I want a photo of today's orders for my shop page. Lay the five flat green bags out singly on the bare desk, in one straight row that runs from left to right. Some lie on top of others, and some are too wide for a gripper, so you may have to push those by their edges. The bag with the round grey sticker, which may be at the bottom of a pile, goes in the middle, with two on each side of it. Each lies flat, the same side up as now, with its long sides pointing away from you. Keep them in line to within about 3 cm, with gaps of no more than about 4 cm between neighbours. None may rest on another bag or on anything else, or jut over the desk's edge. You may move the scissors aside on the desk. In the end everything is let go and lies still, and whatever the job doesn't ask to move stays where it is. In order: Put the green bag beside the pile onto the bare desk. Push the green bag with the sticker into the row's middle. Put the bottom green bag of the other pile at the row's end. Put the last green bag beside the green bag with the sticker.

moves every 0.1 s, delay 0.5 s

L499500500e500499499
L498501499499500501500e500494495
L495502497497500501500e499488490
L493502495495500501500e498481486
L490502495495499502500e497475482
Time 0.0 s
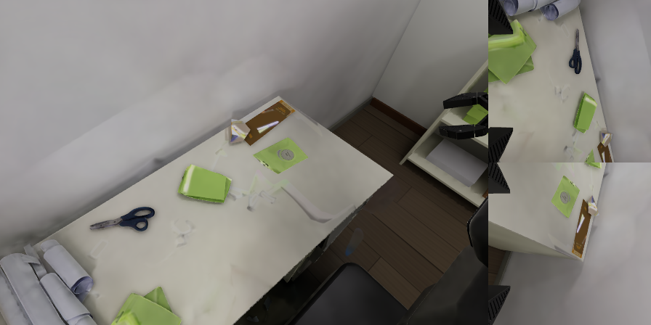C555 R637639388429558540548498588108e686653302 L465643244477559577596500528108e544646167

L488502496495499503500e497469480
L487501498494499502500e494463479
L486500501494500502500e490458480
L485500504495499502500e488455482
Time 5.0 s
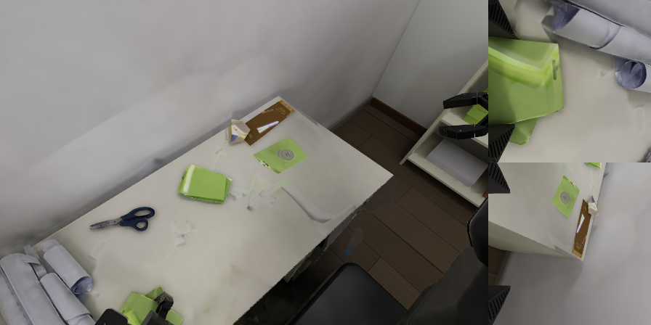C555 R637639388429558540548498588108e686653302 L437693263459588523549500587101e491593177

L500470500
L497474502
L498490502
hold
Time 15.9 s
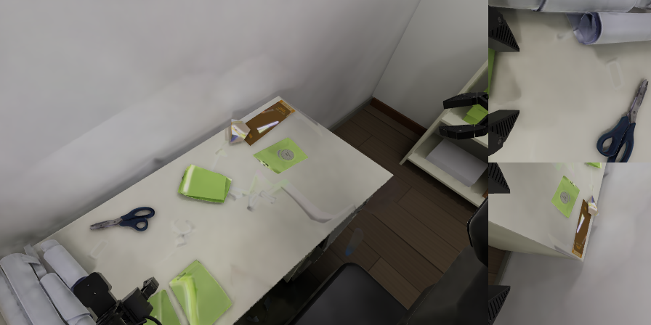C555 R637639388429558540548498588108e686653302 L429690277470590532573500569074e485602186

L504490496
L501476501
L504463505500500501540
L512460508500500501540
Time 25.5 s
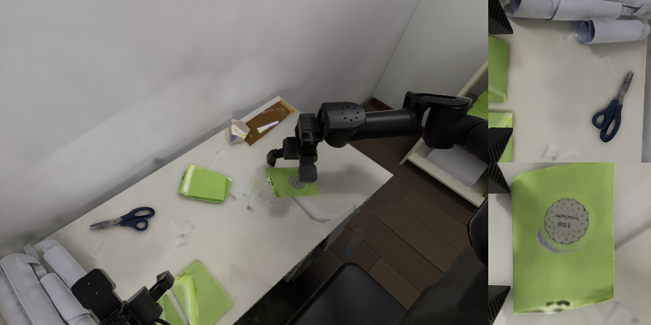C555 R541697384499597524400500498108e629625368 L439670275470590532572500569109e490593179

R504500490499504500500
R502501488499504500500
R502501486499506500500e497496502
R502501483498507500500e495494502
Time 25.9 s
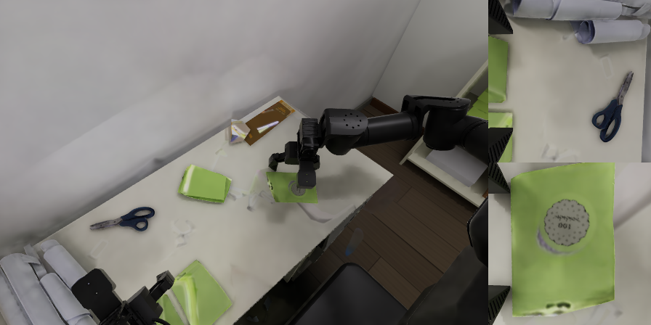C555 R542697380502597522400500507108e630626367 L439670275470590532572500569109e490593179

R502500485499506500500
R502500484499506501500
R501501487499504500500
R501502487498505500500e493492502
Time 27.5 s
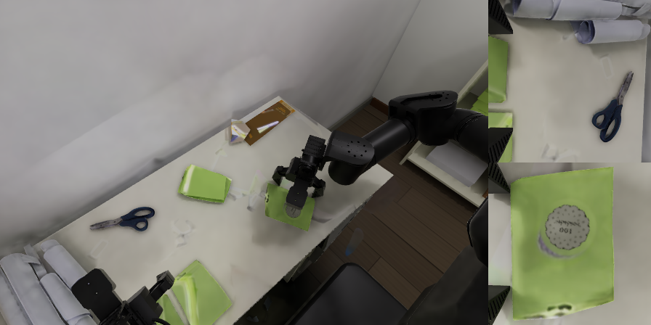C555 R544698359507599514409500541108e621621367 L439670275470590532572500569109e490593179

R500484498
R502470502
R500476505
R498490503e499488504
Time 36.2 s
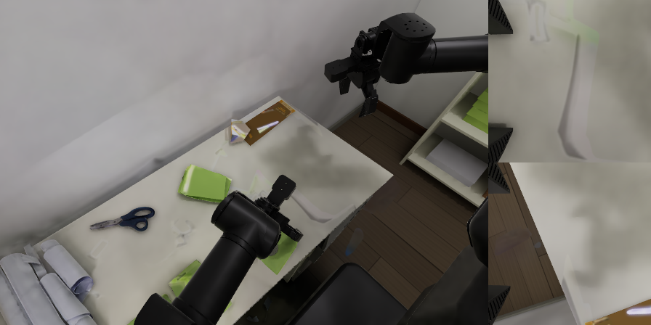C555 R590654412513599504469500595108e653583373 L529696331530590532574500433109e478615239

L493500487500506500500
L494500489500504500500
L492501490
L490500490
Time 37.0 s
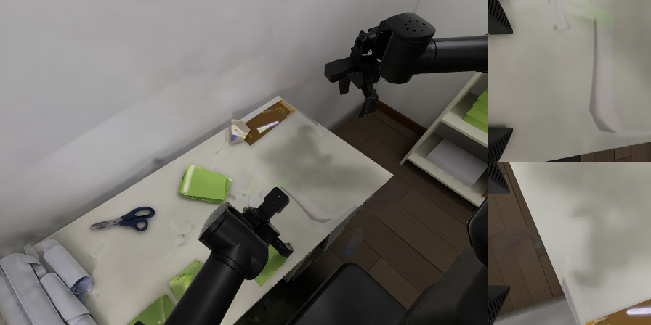C555 R590654412513599504469500595108e653583373 L523696322534590528564500424109e476611229

L493500494
L492499492
L488500490
L489500490
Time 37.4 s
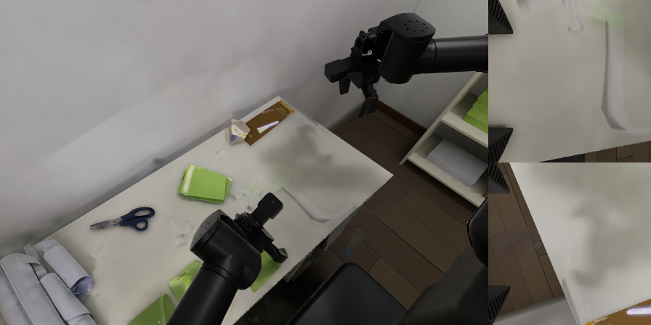C555 R590654412513599504469500595108e653583373 L519696318534590528564500424109e476610225

L489500490
L493500494
L499487499
L503473502
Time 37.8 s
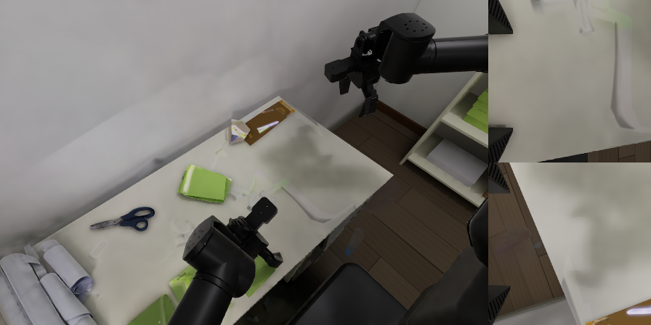C555 R590654412513599504469500595108e653583373 L515696315534590528564500424109e475609221

L499467510
L495469515
L494470518
L494470518
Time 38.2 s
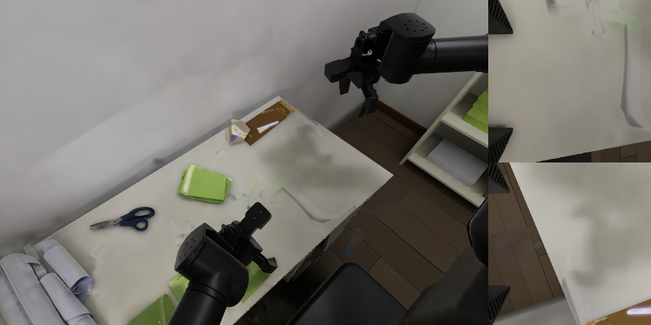C555 R590654412513599504469500595108e653583373 L513695312534590527565499424109e475608218

L496482511
L498493505
hold
hold
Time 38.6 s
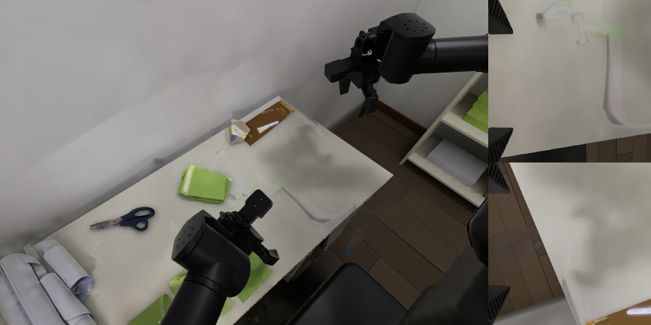C555 R590654412513599504469500595108e653583373 L512683317534590528564499424109e475604220

hold
L501500501e500500501
L503499506501499499500e500500502
L506498512503498497500e500500504
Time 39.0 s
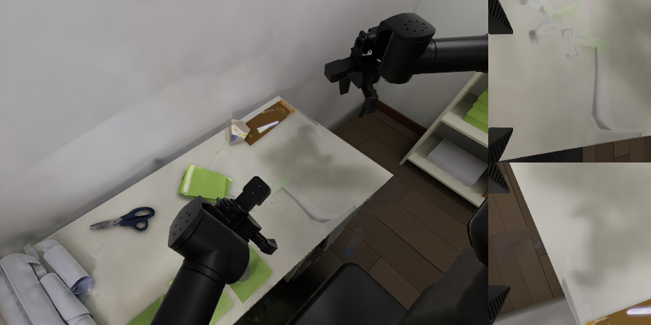C555 R590654412513599504469500595108e653583373 L511678320534590528564500424109e475602222

L508496519505497496500e500500506
L509494525507495495500e500501508
L511492531508493494500e500501510
L511490536508491492500e500501512
L510487540509490491500e501501514
L506484545510487491500e501501514
L502482548510484491500e501501516
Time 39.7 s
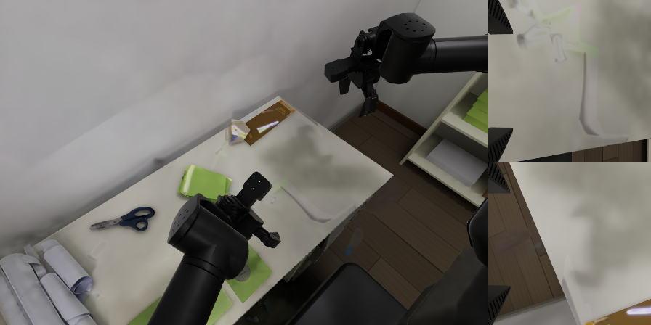C555 R590654412513599504469500595108e653583373 L514677326537587534567501426109e475602224

L496480550509481490500e502501517
L489480551508478490500e502501518
L480480551507476490500e503501519
L473482549505474489500e503502519
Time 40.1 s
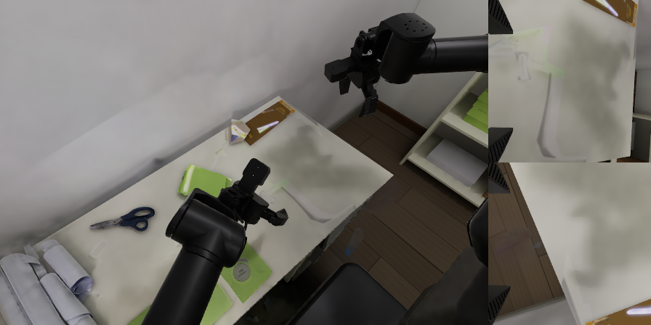C555 R590654412513599504469500595108e653583373 L519671341540576550577501436109e475603229

L463486545503471489500e504502519
L457492539501469490500e504502519
L452500530498468490500e505501519
L450506522496468490500e505501518
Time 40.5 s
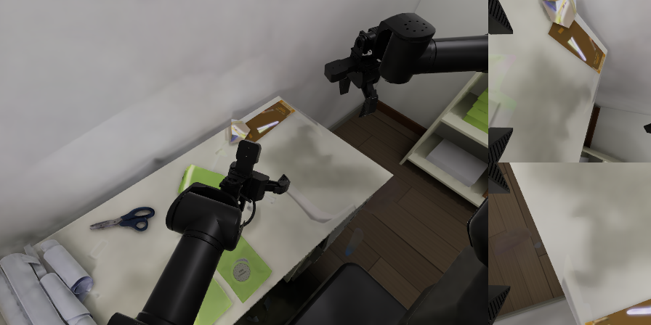C555 R590654412513599504469500595108e653583373 L516663362533563570592495462109e476603236

L448512513494468491500e506501518
L449516504492468491500e506501517
L453521495489469490500e506501517
L459524487488471490500e506501516
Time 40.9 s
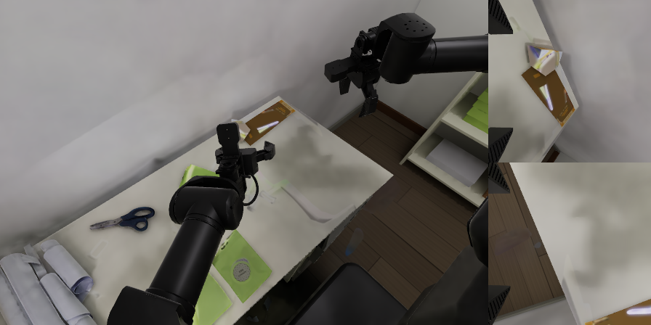C555 R590654412513599504469500595108e653583373 L501657380509557582598480503109e477603244

L465526480487473491500e506501515
L473527475486475491500e506501514
L480525473486477492500e506501513
L487523473487479492500e506501512
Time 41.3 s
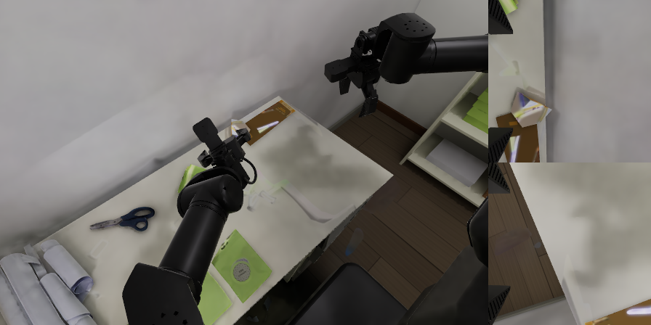C555 R590654412513599504469500595108e653583373 L480663384481566572582470549109e479604251

L492520473488482493500e505501510
L496516475489486494500e504501508
L499513480491489495500e504501507
L500510485493492496500e503501505
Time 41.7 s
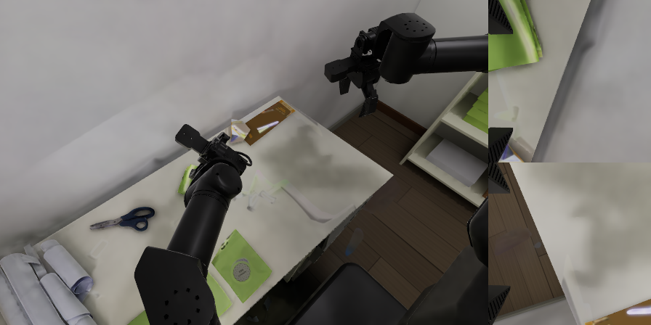C555 R590654412513599504469500595108e653583373 L467673375468582547552474581109e482604257

L501506491496496498500e502501503
L500503496e501501501
L500502498
L500502498
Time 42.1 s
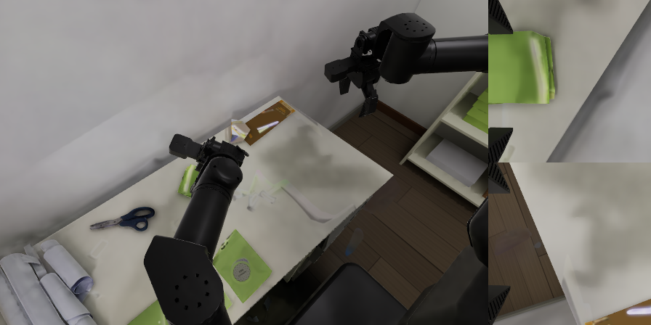C555 R590654412513599504469500595108e653583373 L464681363468592523526486595109e484604261

L501502498
L501502499
hold
hold
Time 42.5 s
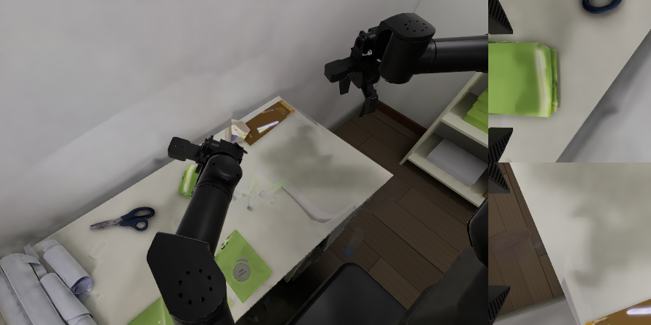C555 R590654412513599504469500595108e653583373 L465682361469593519523488597109e484604262

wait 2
L499506500
L500512500
L501514500
L501514500
L500514501
L500515500
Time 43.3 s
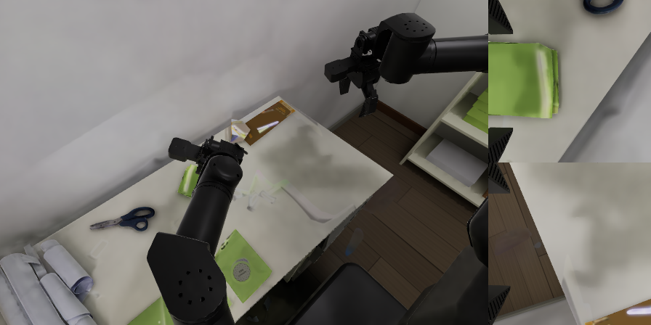C555 R590654412513599504469500595108e653583373 L464683361469593518523488597109e485605262

L500510501
L501505504
L502502509
L502505506494501501500
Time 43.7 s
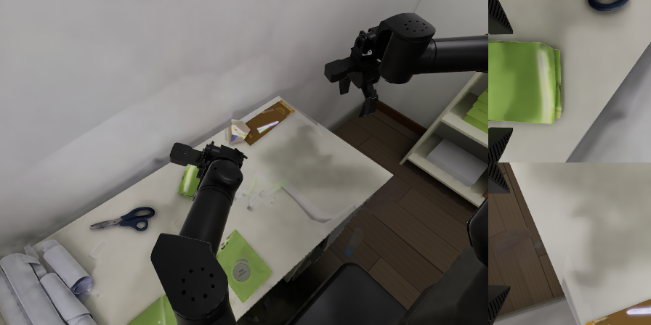C555 R590654412513599504469500595108e653583373 L464688361469593518523489597109e485607262

L500507500487501502500
L500501500491500502500
L498494502
L498495500501500501495
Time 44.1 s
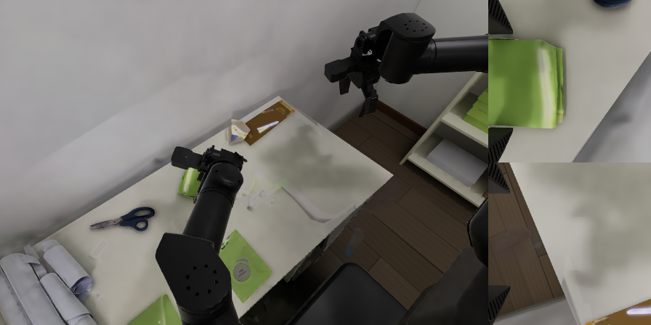C555 R590654412513599504469500595108e653583373 L465692362469593518522489597109e487609265

L499497501501500501495
L499498501500500500495
L500498502500500500492
L500498501500500500492
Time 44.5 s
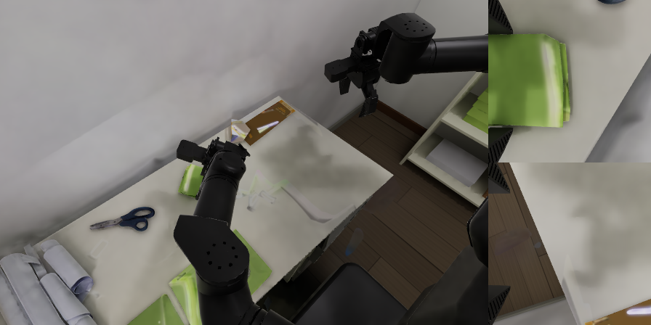C555 R590654412513599504469500595108e653583373 L466694362467594507523500597109e491609271

L500498501501500500495
L500498501501500500495
L499484501500500500506
L499469501
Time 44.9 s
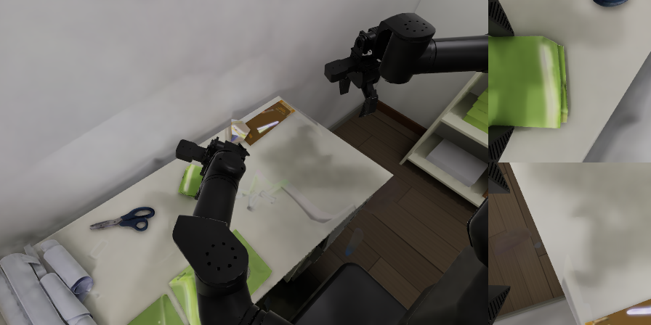C555 R590654412513599504469500595108e653583373 L465693362467594507523500597104e491608271

L499474502
L500490501
L501501499
hold
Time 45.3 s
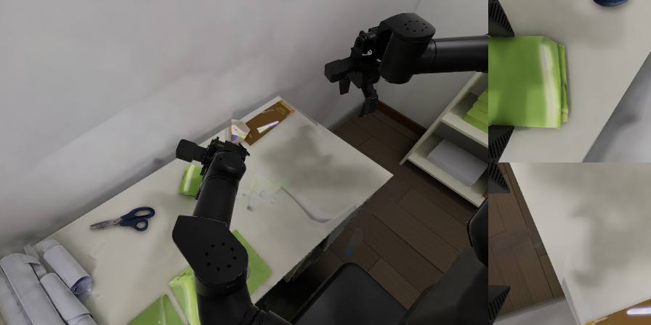C555 R590654412513599504469500595108e653583373 L465692362467594507523500597104e491608270

hold
hold
hold
hold
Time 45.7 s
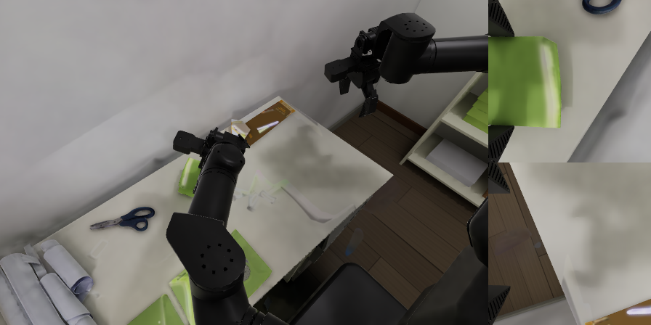C555 R590654412513599504469500595108e653583373 L465685362467594508523500597104e490604270

L504502500500501500500e499501499
L515503501500504501500e500501500
L531505503499508502500e501501501
L547507504499512502500e502501502
L561508503499515501500e502501503
L572509498499518501500e502501503
L579508493499519501500e503502503
L582507487499520501500e503502504
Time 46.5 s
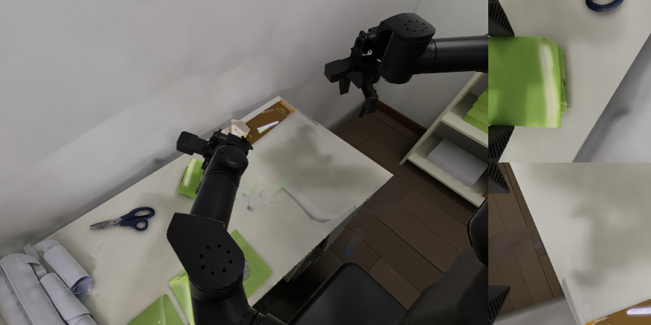C555 R590654412513599504469500595108e653583373 L469686362466594509526501597104e490605269

L583506481500520500500e503502504
L581505474500520499500e502501503
L575503470500518498500e502501502
L565501470500516497500e502501502
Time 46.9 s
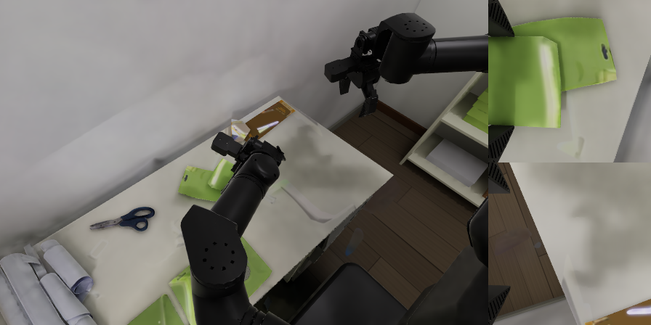C555 R590654412513599504469500595108e653583373 L492689362466593514545503589104e490605270

L554499472500514497500e502501502
L540498477500510498500e501501502
L525498486500506499500e501501502
L511499494e501500501
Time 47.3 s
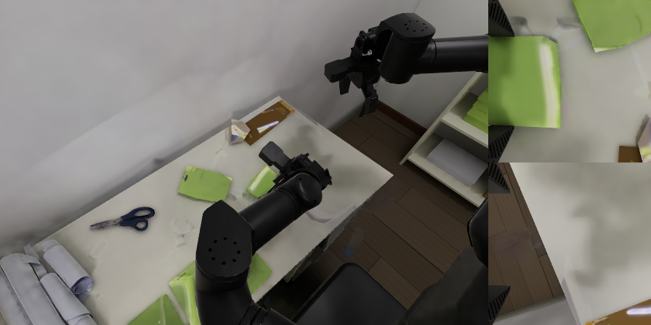C555 R590654412513599504469500595108e653583373 L524691354471593523567503574104e491606271

L503500499
hold
hold
L501499501
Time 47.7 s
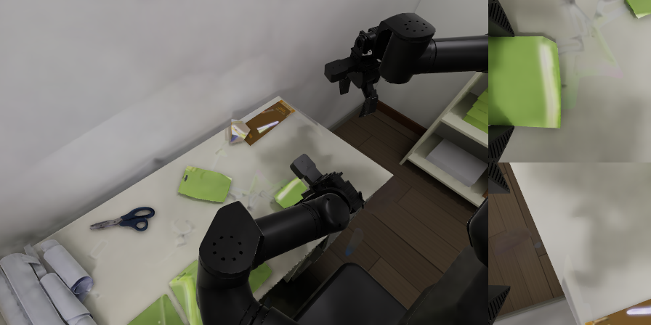C555 R590654412513599504469500595108e653583373 L543691344478594527578501562104e492606272

L501499501
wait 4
L501506500
L501512500
L500515499
L499512499e502498503
L499509499e502495504
L498505500500500500514
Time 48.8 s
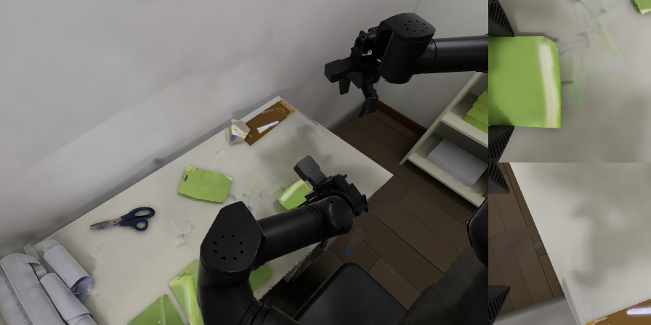C555 R590654412513599504469500595108e653583373 L544691343479594527579500561104e492607272

L498504501500500500505
L498502501
hold
L500490499
